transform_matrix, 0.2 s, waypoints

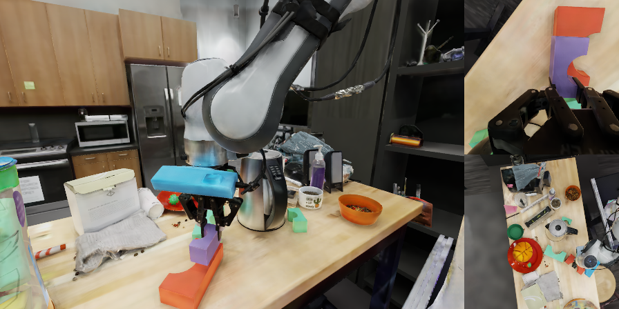R 392 253 94, 3 -1 -100, 83 56 2, 30. Camera 58 457 370, 76 -61 -25, -63 -78 -2
matrix: -0.561 0.827 0.031 0.392 0.828 0.561 -0.006 0.253 -0.022 0.022 -1.000 0.094; gripper: 0.030

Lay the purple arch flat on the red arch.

matrix: -0.590 0.808 0.000 0.401 0.807 0.590 0.012 0.261 0.009 0.007 -1.000 0.068; gripper: 0.000
